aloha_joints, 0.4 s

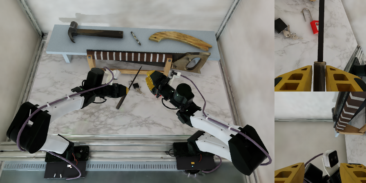R joints 35 59 21 39 -10 90, 279 -81 238, 72 69 1, 1 0 -100, 41. L joints -31 82 41 4 34 -30, 266 20 134, 25 -84 -49, -45 -55 71, 13. Camera -178 8 958, 47 -5 -88, -4 -100 3
[-0.539, 1.426, 0.710, 0.076, 0.602, -0.529, 0.14, 0.612, 1.035, 0.361, 0.689, -0.182, 1.565, 0.44]

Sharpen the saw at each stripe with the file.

[-0.533, 1.490, 0.775, 0.347, 0.615, -0.835, 0.00, 0.612, 1.035, 0.361, 0.689, -0.182, 1.565, 0.43]
